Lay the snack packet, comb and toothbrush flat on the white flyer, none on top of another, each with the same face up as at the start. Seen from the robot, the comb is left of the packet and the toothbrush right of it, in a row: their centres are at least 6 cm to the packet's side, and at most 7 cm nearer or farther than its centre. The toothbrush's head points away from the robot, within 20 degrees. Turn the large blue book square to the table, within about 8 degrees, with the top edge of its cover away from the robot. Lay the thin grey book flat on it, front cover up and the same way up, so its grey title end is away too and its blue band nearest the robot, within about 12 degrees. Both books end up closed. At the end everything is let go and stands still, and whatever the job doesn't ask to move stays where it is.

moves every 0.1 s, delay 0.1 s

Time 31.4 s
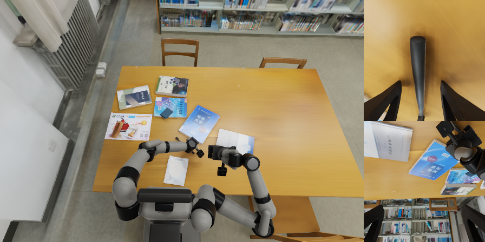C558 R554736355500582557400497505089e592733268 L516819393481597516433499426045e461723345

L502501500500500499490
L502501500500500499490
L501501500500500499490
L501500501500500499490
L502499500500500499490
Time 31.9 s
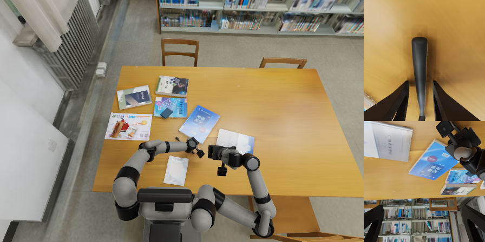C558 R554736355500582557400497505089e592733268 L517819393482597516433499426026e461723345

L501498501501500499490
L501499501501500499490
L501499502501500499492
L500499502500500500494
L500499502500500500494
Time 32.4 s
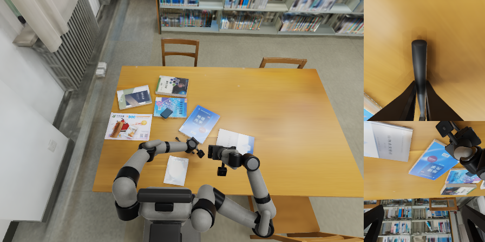C558 R554736355500582557400497505089e592733268 L517819392482597516433500426011e461724345

L500499501500500500495
L499499501500500500495
L499494501500499500505
L498491501
L498485502
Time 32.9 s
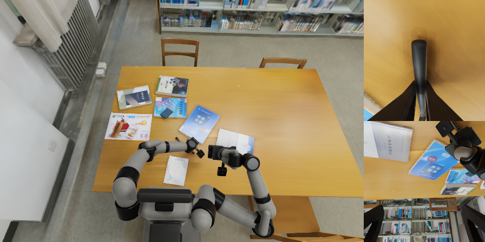C558 R554736355500582557400497505089e592733268 L517819392483597516432500426011e460723346

L498480503
L498471502
L498466501
L498477503
L497491503
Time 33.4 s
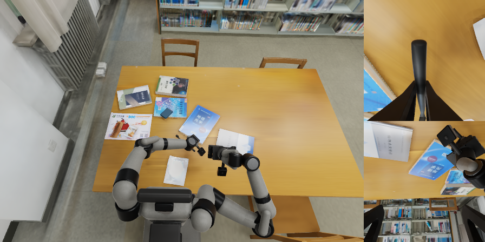C558 R554736355500582557400497505089e592733268 L517808392483597516432501427011e457716347

L496499500
L496500499
L497500499
L498500499
hold
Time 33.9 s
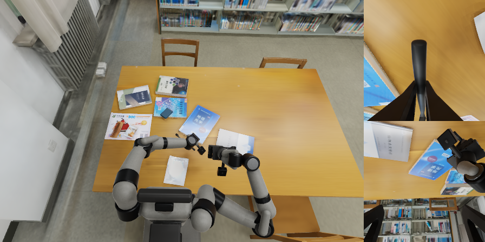C558 R554736355500582557400497505089e592733268 L517806393483597516433500426011e456715347

hold
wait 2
L486499505500504500500
L472499510500509500500
L462499517502510500500
L461499519503509500500
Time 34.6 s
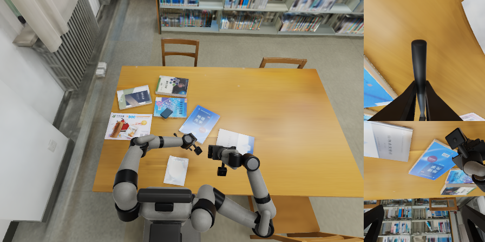C558 R554736355500582557400497505089e592733268 L510807394483597515428499431011e451713347

L464498516502510500500
L466497516501511499500
L466497516501510499500
L465497517502509500500
L466496516502510500500
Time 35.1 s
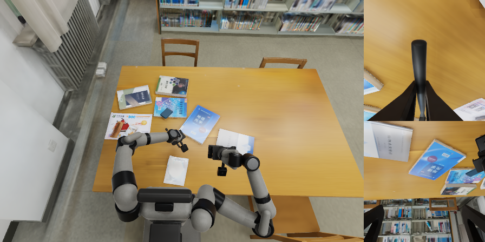C558 R554736355500582557400497505089e592733268 L492807401486597518417499444011e438708346

L478497511502506500500
L475497513502506500500
L473497514501510499500
L467496517501510499500
L462496518502508500500
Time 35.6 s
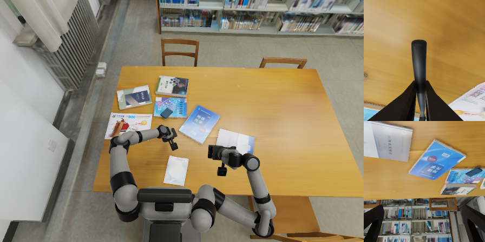C558 R554736355500582557400497505089e592733268 L479806406489597520410499457011e432705344

L466495516502509499500
L468496515501510499500
L465497515501510499500
L466498514501510499500
L467500512500509499500
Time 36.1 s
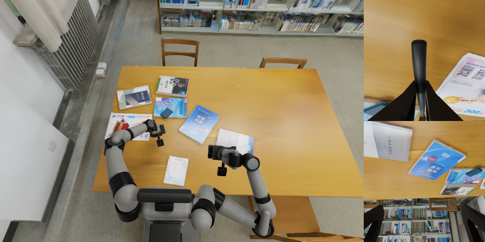C558 R554736355500582557400497505089e592733268 L461805413493597522404499473011e427704342

L469505512500510499500
L469511510499511499500
L473513508499509499500
L483516506499508498500
L490517504499507498500
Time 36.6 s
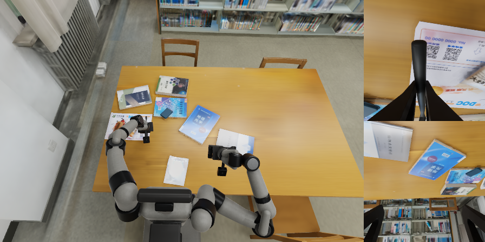C558 R554736355500582557400497505089e592733268 L442808421495597524401498487011e428708343

L492518501498505499500
L494515500498504498500
L496511501499504498500
L498509500499504499500
L501507498499503499500
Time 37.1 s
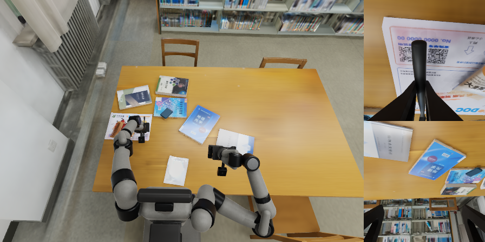C558 R554736355500582557400497505089e592733268 L436814423497597524400499495011e435714346

L504507497
L504508497
L504508497
L504508498
L503505498
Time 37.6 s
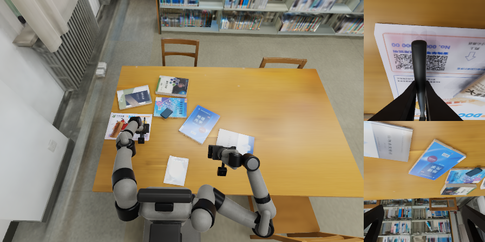C558 R554736355500582557400497505089e592733268 L436816423498597524400499496011e437717347

L504505497
L504506498
L505505497499501499522
L504504496498501499522
L503501498499500499514
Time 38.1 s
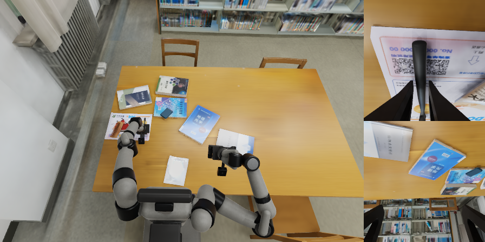C558 R554736355500582557400497505089e592733268 L436818423497597524400498496024e439718347

L503501498
L503500499
L503500500
hold
hold
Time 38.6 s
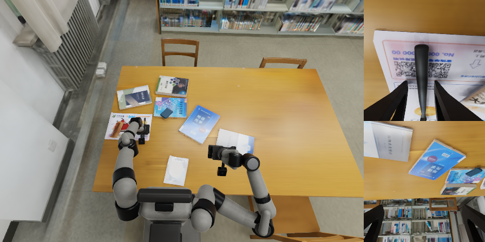C558 R554736355500582557400497505089e592733268 L436819423498597523400499496031e439718347

hold
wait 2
R499500500e500500500
R497498502499500504500e501500502
R495497503498500508500e501500503
R491494505497501513500e502500505
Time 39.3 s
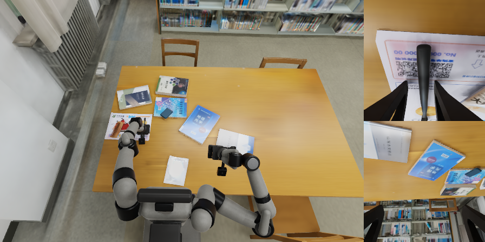C558 R553736356498583556400495505089e592733268 L437819423499597523400499496031e439719347

R488490507497501517500e502500507
R487487509496501520500e503500509
R487482511496501523500e503499510
R487478514495502526500e503498512
R488475517494503528500e504498513
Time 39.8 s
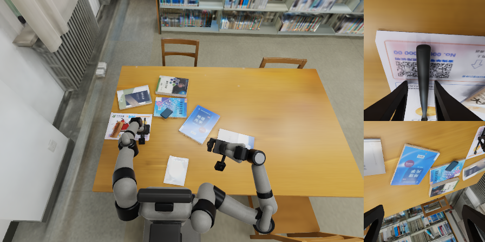C558 R547731360471581550408461509089e593733272 L437819423499597523400499496031e439719347

R490471519493503530500e504497514
R494466522493504532500e504497515
R498464526491506534500e504497516
R503463530490507535500e503496516
R510462535490508536500e503495516
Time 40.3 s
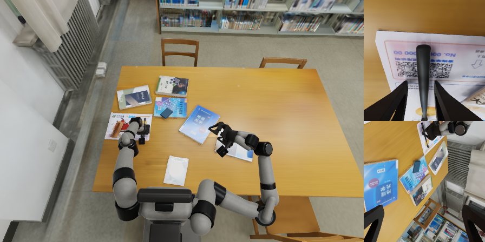C558 R545716371432559543446420525089e595732279 L437819423499597523400499496031e439719347

R517464539489510536500e503494517
R523468542487511535500e503493517
R529473546486512535500e502491517
R535480549485514534500e502490517
R540489550483516533500e502490516
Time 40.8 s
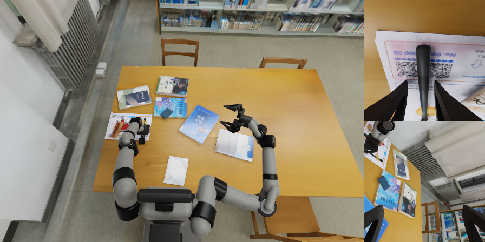C558 R557702393415518550512414550089e597729288 L437819423499597523400499496031e439719347

R544500551482517532500e501490515
R547512550480518529500e501489515
R549522546479518527500e500488514
R549529540479519525500e500487513
R548540535477520523500e500486511
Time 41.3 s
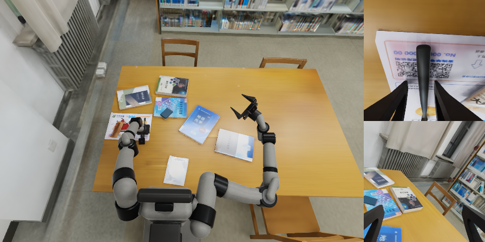C558 R581711419432496573568459561089e597724295 L437819423499597523400499496031e439719347

R545548527476520521500e499486511
R544554518475520518500e499486509
R541557509475519515500e498486508
R539559500475519513500e498486507
R535558491476518512500e498486506
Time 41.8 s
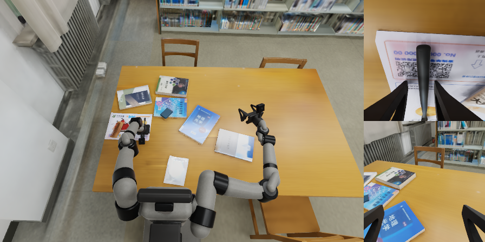C558 R603743428460516590592513538089e596718300 L437819423499597523400499496031e439719347

R533556483476517510500e498486505
R531552476477516507500e498486504
R528547472478515506500e498487503
R525543467479514505500e498488502
R523537465480513504500e498489501
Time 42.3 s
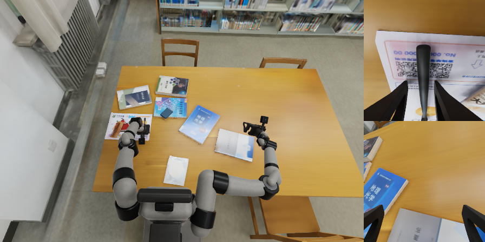C558 R618775415481551584593537499089e595712302 L437819423499597523400499496031e439719347

R519532464481512503500e498489501
R519526464483511502500e498490500
R514521467486509502500e498491500
R514517469488508501500e499492499
R512512473489507501500e499493499
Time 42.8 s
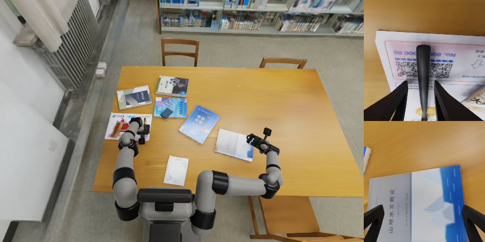C558 R626792396491574566588538470089e594708302 L437819423499597523400499496031e439719347

R509507479491505501500e499494499
R507504484494504500500e499496499
R504503491497502500500e500497499
R503501495e500499500
R502499499
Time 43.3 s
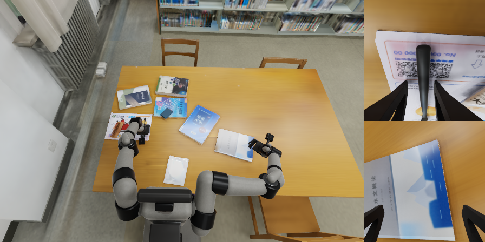C558 R629796388494581558585534460089e594706302 L437819423499597523400499496031e439718347

hold
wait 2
R499503500 L500484501
R498505501 L499470501
R499505500 L498471507
R499504500500500500495 L504475506504498500500
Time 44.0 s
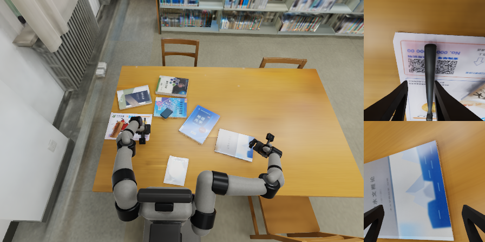C558 R629796388494582558585534459089e594706302 L439813422501598522400501497031e437714346

R500503500500500500495 L518481497502498499500
R500503501 L525478494501499498500
R499503501 L513481502
R499503500 L514486501502498499500
R499504500 L520491496501497498500
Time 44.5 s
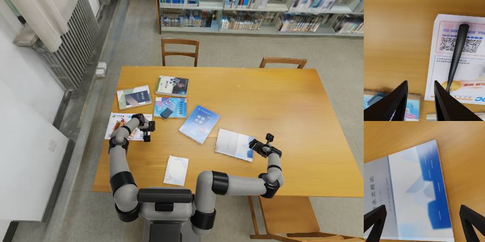C558 R629797388495582558585534459084e594707303 L449804422504597526400506496031e431705344

R499505500 L532489493501499497500
R500504501 L521490499
R500503501501500500495 L519494499502499498500
R500502501501500500495 L522499497502498498500
R499502501 L534499493501499497500
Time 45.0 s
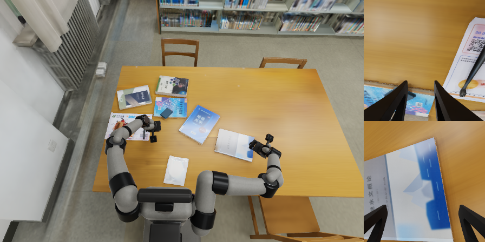C558 R630798387495582557585534459080e594707303 L461801420509595529401511494031e429702343

R499502501 L526499495
R499503501 L525500496501499498507
R499503502 L530500496502498497507
R499503502 L536501492501499496500
R499502502 L525502493
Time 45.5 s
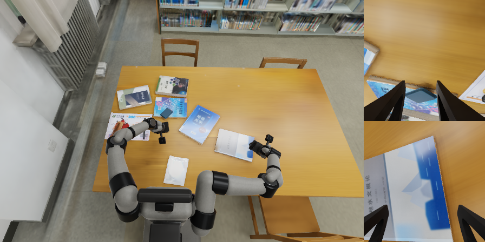C558 R630799387495582557584534459079e594708303 L476800418514593532402518492037e430703343

R500502502501499500494 L524502494500499497500
R500502502501499500494 L529501495501498497500
R500503502 L536501493501498496500
R499502502 L528500494500500497500
R499502502 L527500494500500497505
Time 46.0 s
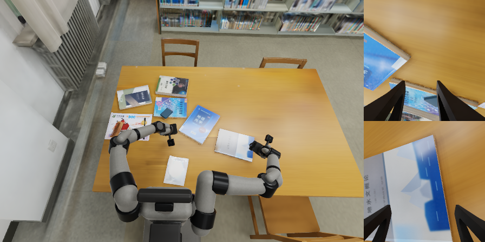C558 R630800387494582557585534459073e594709303 L491800415520592535403524492037e432705344

R500502501 L530500495501498497505
R500503501 L536501493501498496500
R500503501 L529501492500500497500
R499502502501500499494 L526501494500499497500
R499502502501500500494 L528500496501498497500
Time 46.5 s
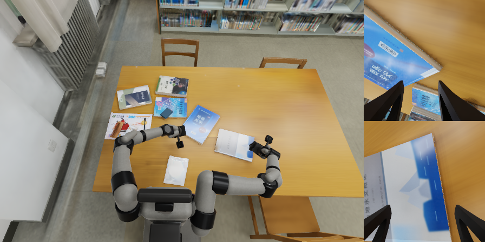C558 R630801387495582557585534459071e594709303 L506800413526589538405531491041e437708346

R500503501 L536501493501498496500
R499504501 L527501493
R499503501 L526501494500500498506
R499502501 L529500497501498497506
R499503501 L536500496502498496500
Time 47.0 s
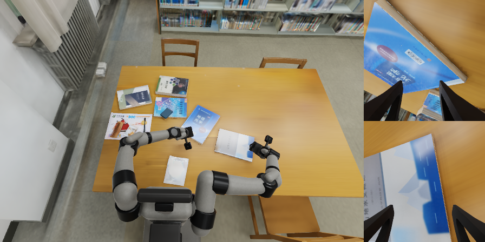C558 R630802387495582558584534459067e594710304 L519799411530586540408537489044e442712347

R499504501500500500495 L539501493501499496500
R499504501500500500495 L538501493501499497500
R500503501 L536500495502498497500
R501502501 L524500495
R500502501 L524500495500499498505
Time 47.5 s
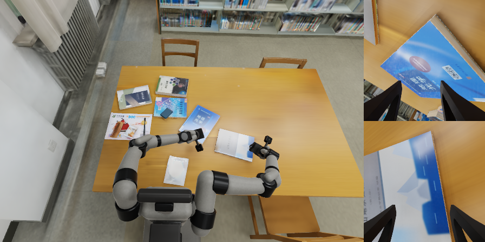C558 R630804387495582557584534459062e593711304 L538799409536582544411544489046e451718347

R499503501 L528500497501498497505
R499503501 L535501495501498496500
R500503502 L528501492500500497500
R501502502501500499494 L527499494501500497500
R500502502501500500494 L529499498502498496500
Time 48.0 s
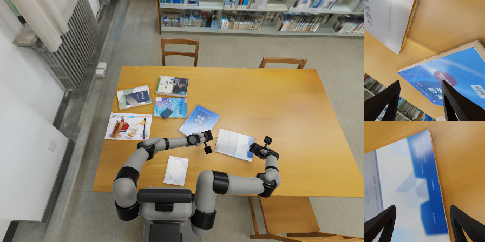C558 R630805387495582557584534459060e593712304 L552798406540579547414550489050e461722346

R499503501 L533500496501498496500
R498503501 L531498492500501496500
R499502501 L523502494500501497505
R500502501 L515509497500500498505
R500502501 L512512496
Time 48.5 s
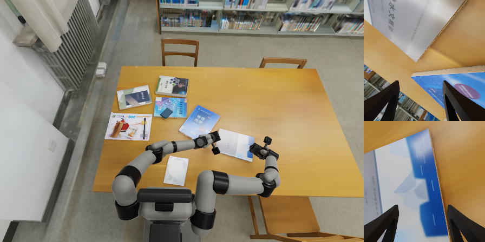C558 R630806387495582557584534458055e593712305 L564799406542576550417554489052e470725343

R499502501 L512509495
R499501502 L514504495
R499501502 L511504496500501498500
L507505496
L505505497
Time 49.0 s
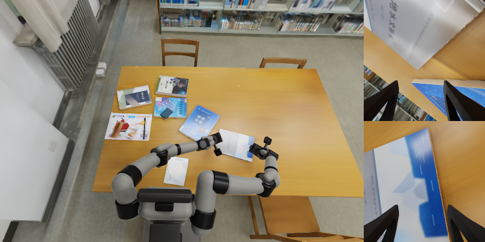C558 R630806387495582557584534458055e593713305 L568803405543575550417555489053e476728341

L506504498
L507503497
R500501500 L508503496e503507497
L505502497e500506499
L500504496
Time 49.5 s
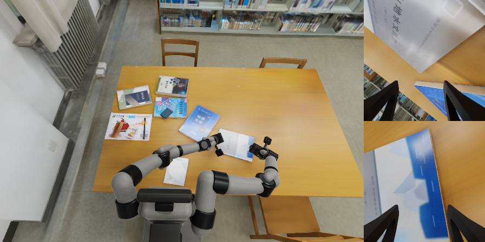C558 R630806387495582558584535459055e593713305 L570804405544574551418556489053e479729339

L499504496
L500502497
L499503498
L498503498
L499503498
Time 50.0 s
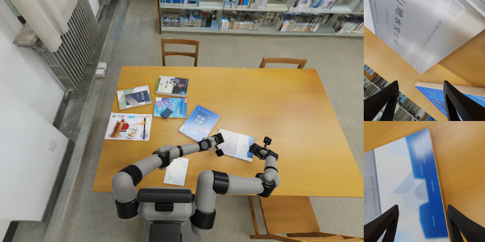C558 R630807387495582558584535459055e593713305 L571804405544574550418556489053e479730339

L500502498
hold
hold
hold
R500511498 L500512499
R499522497 L501524498
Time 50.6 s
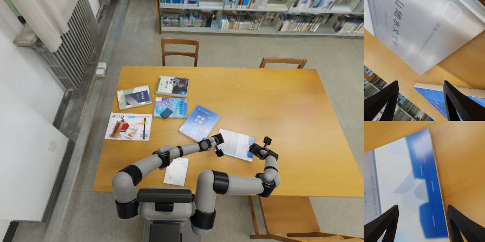C558 R630807387495581558584534459055e593714305 L570805404544575550417555489053e479730339

R496526495 L503521498
R495521497 L507509496e506509496
R498511501 L511500496501501497500e499511499
R499506502 L506503498
R496503502500500499500 L502506499
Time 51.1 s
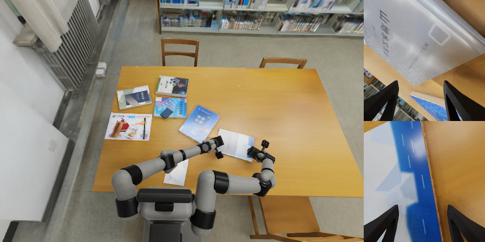C558 R629816386495582557584534459055e592719306 L572812404544574550418556489053e484734336

R494502501 L507502498e500511498
R492501500 L512497497e497514497
R492500501 L510498497
R495498501 L505501497
R494500501 L506497497e496511497
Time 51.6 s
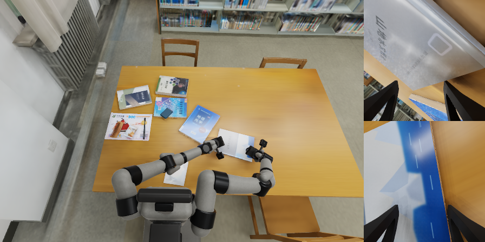C558 R627817387496582558585533459055e592719306 L573814403543575550417555489054e485738335

R491501501 L507493498e494513497
R490501502 L507493498
R486501500 L507491498500502498500
R484500496500500502500 L508489496500503498500
R482500491500501503500 L507490493500506498500e488511499
